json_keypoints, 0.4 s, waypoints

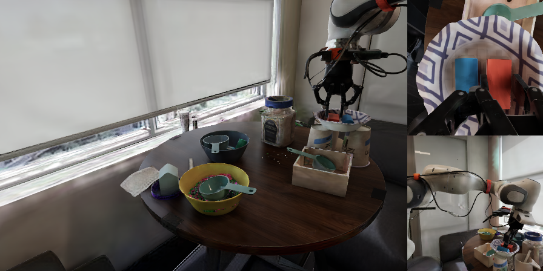R 543 -155 150, -13 31 -94, 92 38 0, 35. Camera 300 616 401, 68 -62 -38, -69 -72 -7
{"arm": {"points": [558.6, -191.9, 262.9, 517.4, -165.1, 150.0, 568.5, -144.0, 149.9]}}

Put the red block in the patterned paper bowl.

{"arm": {"points": [562.6, -197.7, 300.2, 520.7, -171.1, 187.4, 572.4, -149.7, 187.1]}}
